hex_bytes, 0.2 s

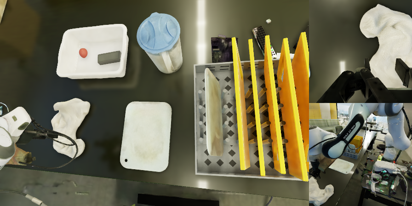R -605 705 87, 4 100 4, -100 4 4, 46. Camera 906, -23 94 26, 97 24 0

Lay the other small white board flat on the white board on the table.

79853A7C385C7E97F6987
